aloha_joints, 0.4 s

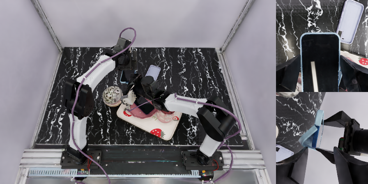R joints 47 100 58 17 -1 -96, 373 47 175, 61 68 -40, 20 36 91, 51. L joints -27 119 107 -41 -3 -22, 466 72 153, 56 -22 -80, -11 -97 19, 75. Camera -162 18 959, 50 0 -86, 1 -100 0
[-0.470, 2.074, 1.866, -0.719, -0.046, -0.392, 0.86, 0.813, 1.740, 1.009, 0.304, -0.016, -1.677, 0.58]

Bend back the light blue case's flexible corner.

[-0.470, 2.074, 1.869, -0.723, -0.036, -0.395, 0.39, 0.814, 1.740, 1.012, 0.305, -0.012, -1.677, 0.59]
